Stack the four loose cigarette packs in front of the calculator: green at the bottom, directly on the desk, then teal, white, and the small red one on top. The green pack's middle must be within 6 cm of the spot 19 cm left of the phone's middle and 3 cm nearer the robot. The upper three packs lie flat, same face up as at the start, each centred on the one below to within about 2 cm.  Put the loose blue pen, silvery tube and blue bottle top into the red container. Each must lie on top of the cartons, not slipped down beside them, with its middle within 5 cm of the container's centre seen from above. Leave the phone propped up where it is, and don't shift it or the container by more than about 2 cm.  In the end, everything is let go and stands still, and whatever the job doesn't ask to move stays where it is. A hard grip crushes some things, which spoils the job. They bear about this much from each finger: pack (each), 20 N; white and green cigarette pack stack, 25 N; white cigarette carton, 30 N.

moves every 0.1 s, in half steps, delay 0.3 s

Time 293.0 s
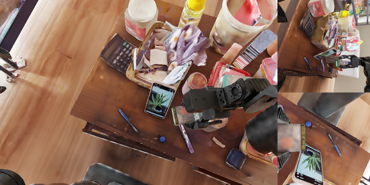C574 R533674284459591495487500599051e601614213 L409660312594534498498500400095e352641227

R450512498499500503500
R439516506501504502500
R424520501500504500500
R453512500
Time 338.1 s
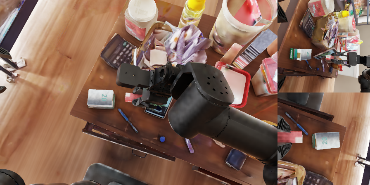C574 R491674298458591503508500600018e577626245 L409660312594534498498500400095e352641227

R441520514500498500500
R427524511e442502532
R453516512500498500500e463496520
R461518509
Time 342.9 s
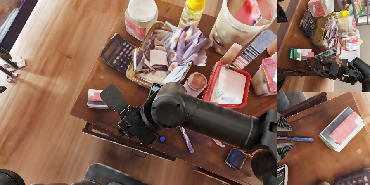C574 R490698283482596521574499568024e573625248 L409660312594534498498500400095e352641227

R509510492499504498500
R508510493499504498500
R509510492500504500500
R509508492500504500500
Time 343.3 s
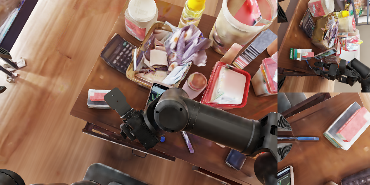C574 R492700282483596520576500565024e575626246 L409660312594534498498500400095e352641227

R506506494
R502502496
hold
hold
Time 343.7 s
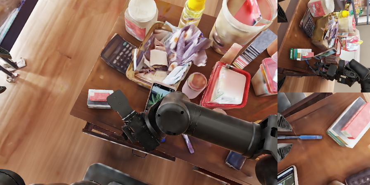C574 R493702281484596520577500564024e576627246 L409660312594534498498500400095e352641227

R500504500
R501508502
R499510503
R497512502
R497512502
R497510502
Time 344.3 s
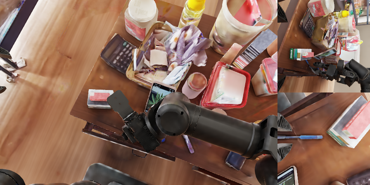C574 R493703281484596521577500563024e575628246 L409660312594534498498500400095e352641227

R498510504
R497512502
R497512502
R497512502
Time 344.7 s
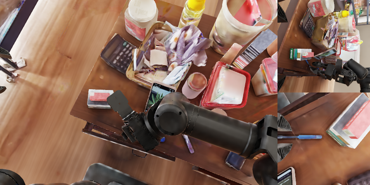C574 R492705281484596521577500563024e575629246 L409660312594534498498500400095e352641227

R497512502
R497510502
R498508501
R498508501
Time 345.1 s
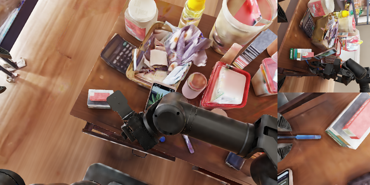C574 R492708282484596521577499563024e574631246 L409660312594534498498500400095e352641227

R500508500
R500508500
R500508500
R500500500
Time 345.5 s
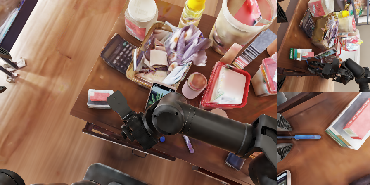C574 R492709282484597520577500564024e574632246 L409660312594534498498500400095e352641227

hold
hold
hold
R500498500
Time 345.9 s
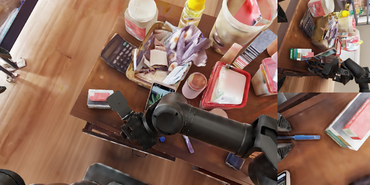C574 R491709282483596520577500563024e573632246 L409660312594534498498500400095e352641227

hold
R500498500500500500494
R501498502500500500494
R501498502500500500488
R501498502500500500488
R500498500501500502490
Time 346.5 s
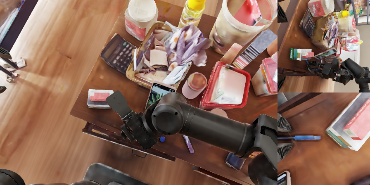C574 R491709282483597520577500563021e573632246 L409660312594534498498500400095e352641227

R500498500500500500492
R499500498500500500494
R498500501500500500495
R500500500500500500495
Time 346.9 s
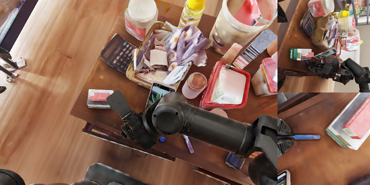C574 R492709282483597520577500563007e574632246 L409660312594534498498500400095e352641227

R500500500500500500495
R500484500500500500504
R500470500
R499452503
R501446502
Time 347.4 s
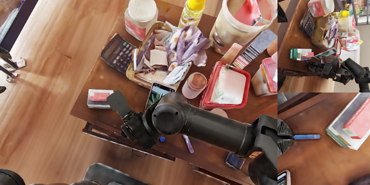C574 R492708282484597520577500563007e574630246 L409660312594534498498500400095e352641227

R502464503
R502488503
hold
hold
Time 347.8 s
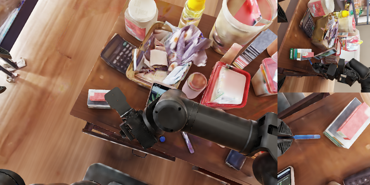C574 R491700282483596520577500563007e574626247 L409660312594534498498500400095e352641227

R516482500500502500500
R532466499500506500500
R551442504503510501500
R563430504503512501500
R572420508502514499500
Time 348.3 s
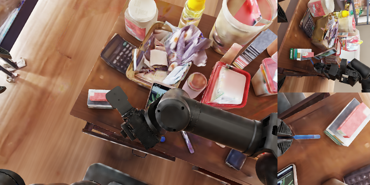C574 R494697282484597520579500562007e577623245 L409660312594534498498500400095e352641227

R574416507502514499500
R579416511503516501500
R580418513503516501500
R585422517502518499500
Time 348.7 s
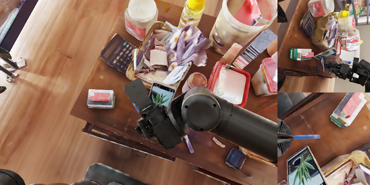C574 R508681282486597521584501554007e586614237 L409660312594534498498500400095e352641227

R587424520502520499500
R579448527502522499500
R571470532502520499500
R565482531500518500500
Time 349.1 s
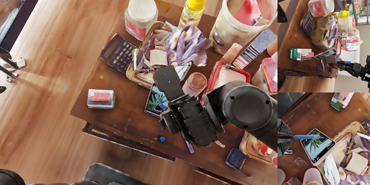C574 R525666284488597523590501544007e593605228 L409660312594534498498500400095e352641227

R565498531500522500500
R565516531500522500500
R566526528500522500500
R540516516498514501500
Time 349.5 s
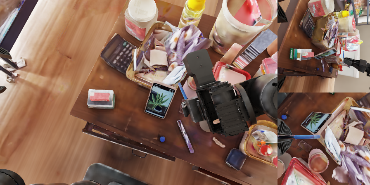C574 R540662292493596526596500529007e595603223 L409660312594534498498500400095e352641227

R537520515498514501500
R548530522500516500500
R562538526500520500500
R537522515499514503500
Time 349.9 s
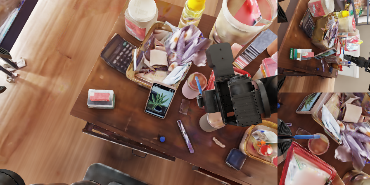C574 R550666296496596526598499518007e597606221 L409660312594534498498500400095e352641227

R539514519499514503500
R553514526501516502500
R567520530500520500500
R543514516500514500500
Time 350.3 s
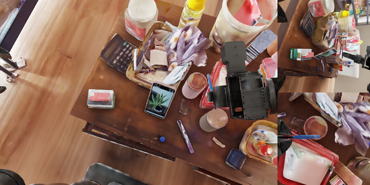C574 R560671300498596527600500507007e598608220 L409660312594534498498500400095e352641227

R533518513500510500500
R533524515500510500500
R534526514500510500500
R524520513498508501500
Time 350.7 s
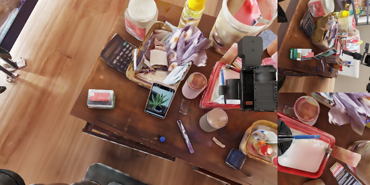C574 R568674304500596527600500499007e598610220 L409660312594534498498500400095e352641227

R521516511498506501500
R513512506
R507514503
R502512503501502502500
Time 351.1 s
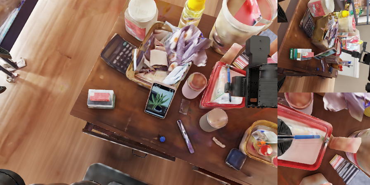C574 R574678306502596526600500493007e597611221 L409660312594534498498500400095e352641227

R501514502
R503514501
R503514501
R503512501
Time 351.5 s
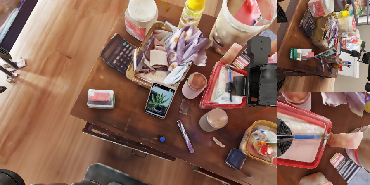C574 R575680307502596526600500492007e597613221 L409660312594534498498500400095e352641227

R501508502
R501504502500502500514
R501502502500502500509
R500502500500500500506
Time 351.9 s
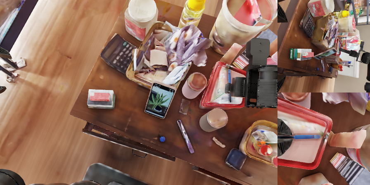C574 R575682307502596526600500492007e597614221 L409660312594534498498500400095e352641227

hold
hold
hold
hold
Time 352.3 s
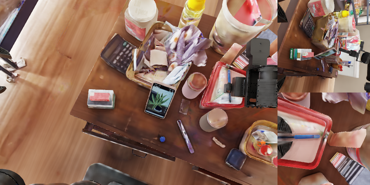C574 R575683307502596526600500492015e598613221 L409660312594534498498500400095e352641227

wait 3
R497480495
R494460490
R480456470502498499500
R468468451502496499500
R466478448
R465486449500494500507
R462494444500492500507
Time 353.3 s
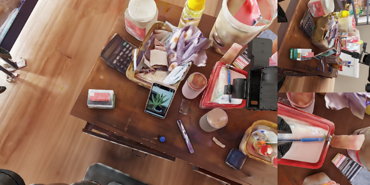C574 R570675300502596527600500493015e600611216 L409660312594534498498500400095e352641227

R459498439499492498505
R474498460
R474498460500494500507
R467498450500492500506
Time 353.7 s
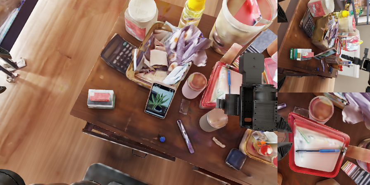C574 R564674290501596526600500497021e602611209 L409660312594534498498500400095e352641227

R459498439500488500505
R475498462500492500500
R471506466500492500505
R459514459502490499505
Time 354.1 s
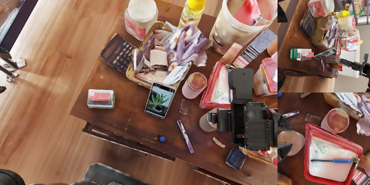C574 R557674280499597526600500503026e604611204 L409660312594534498498500400095e352641227

R453522449500486500500
R460540461500486500500
R466556474500484500500
R471554478498486501500
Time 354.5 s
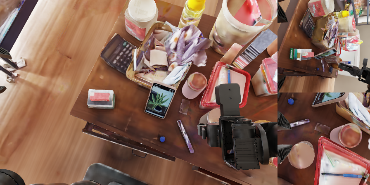C574 R549678272497596527599500511030e605613200 L409660312594534498498500400095e352641227

R480554486498484501500
R489554493498482501500
R495548491497484499500
R497538495497488499500
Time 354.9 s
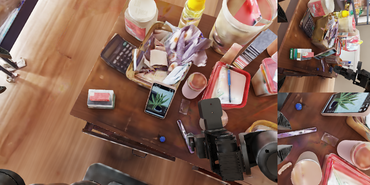C574 R544687269494596527598500521031e605616201 L409660312594534498498500400095e352641227

R495530496497490499500
R498518497
R499516498500496500500e500516500
R500516500500494500500e500516500
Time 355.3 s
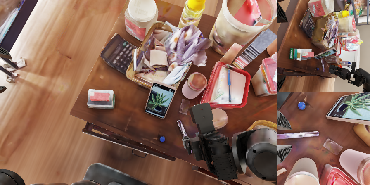C574 R543695268492596525595500530031e604619202 L409660312594534498498500400095e352641227

R499516498
R500512500500496500500
R500512500500494500500
R500512500
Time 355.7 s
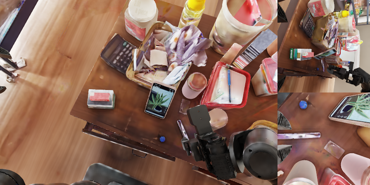C574 R543699268491596525594500534031e604622202 L409660312594534498498500400095e352641227

R500512500500496500500
R500508500
hold
hold
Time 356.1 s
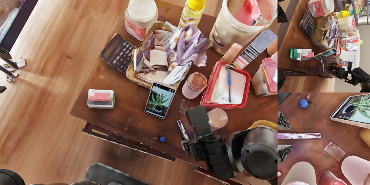C574 R543701268491596525593500537031e604622203 L409660312594534498498500400095e352641227

hold
R496516505
R492532510
R491536508
R494534506
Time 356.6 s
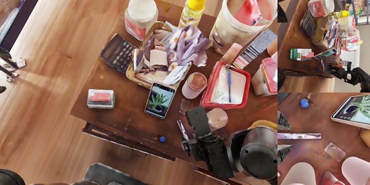C574 R543702268491596525593499537031e604624203 L409660312594534498498500400095e352641227

R497520502498500501494
R499508498498500501494
R500502500500500500488
R500502500500500500488
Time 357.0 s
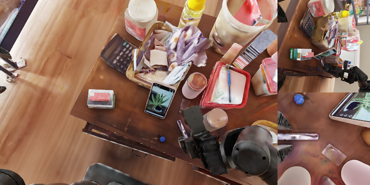C574 R542708270490596525593500537028e603626205 L409660312594534498498500400095e352641227

R500500500500500500488
R500500500500500500489
R500500500500500500491
R500500500500500500492
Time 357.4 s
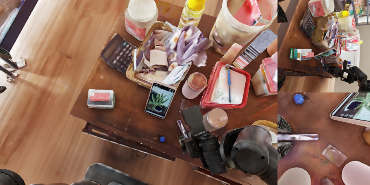C574 R542709270490596525593500537016e603626205 L409660312594534498498500400095e352641227

R500500500500500500495
R500500500500500500495
R500484500500500500504
R499470498
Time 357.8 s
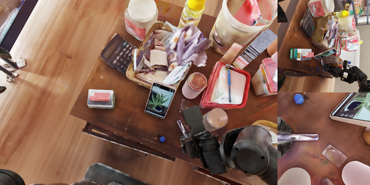C574 R542709270490596525593500537013e603626205 L409660312594534498498500400095e352641227

R501454502
R504444502
R503462505
R503486505
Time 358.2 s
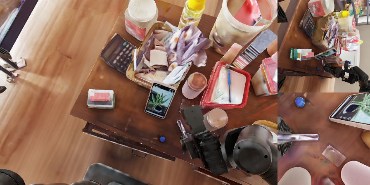C574 R541702269490597524593501537013e603624205 L409660312594534498498500400095e352641227

hold
hold
R502478503500502500500
R503456510
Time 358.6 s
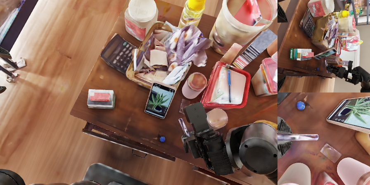C574 R542699270490596524593500537013e603621206 L409660312594534498498500400095e352641227

R510426524502508499500
R513406534502510499500
R524402551503514498500
R531406563503518498500
R537440566502518499500
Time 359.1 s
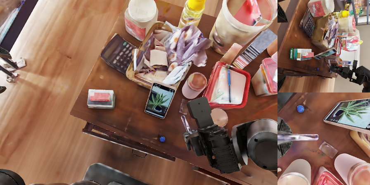C574 R543686272491597523594501533013e603616207 L409660312594534498498500400095e352641227

R542470566502516499500
R542486559500516500500e490502527
R540492560500518500500e489506528
R539500561500518500500
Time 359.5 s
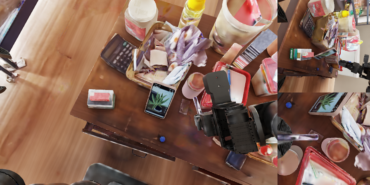C574 R551673286495597526598500520013e601610213 L409660312594534498498500400095e352641227

R537502557500518500500
R538506556500520500500
R538512556500520500500
R533512548500518500500
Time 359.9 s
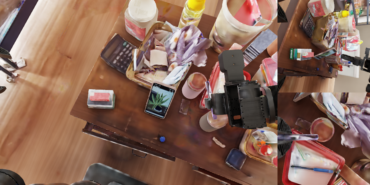C574 R558672298498596526600500508013e598610219 L409660312594534498498500400095e352641227

R526516536498514501500
R522522529498510501500
R519522524500508500500
R515518517500508500500
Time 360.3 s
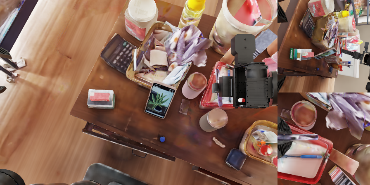C574 R564674307501596526600500497013e596611223 L409660312594534498498500400095e352641227

R508512514
R504512507
R502514503
R501514502
